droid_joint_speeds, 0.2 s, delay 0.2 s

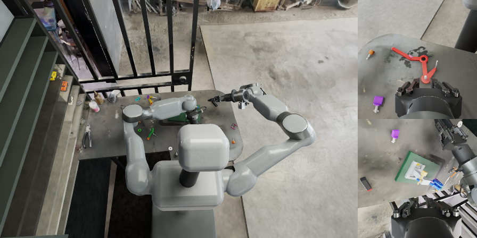R joints 81 41 -135 90 -50 32 34, 562 -185 205, 32 69 -64, -45 71 54, 20. L joints -31 -78 75 -80 -33 -8 73, 356 -110 52, -46 -29 -84, -43 90 -8, 29. Camera -184 39 1283, 49 -1 -87, -2 -100 0

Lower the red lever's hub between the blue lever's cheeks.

[0.00, 0.00, 0.00, 0.00, 0.00, 0.00, 0.00, 0.78, 0.03, 0.01, -0.01, 0.00, -0.04, 0.03, 0.00, 0.66]
